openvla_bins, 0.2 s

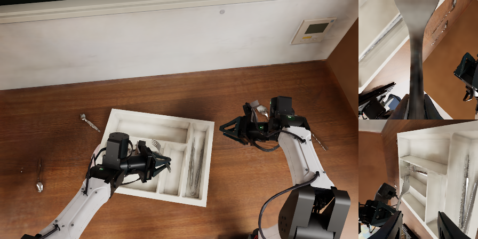R 153 38 787, -83 2 56, 51 44 74, 34. L -39 139 779, 87 1 50, 22 -90 -37, 12. Camera 917, -2 -45 -89

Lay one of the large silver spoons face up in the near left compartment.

147 121 139 137 151 116 92 120 127 135 113 106 127 0
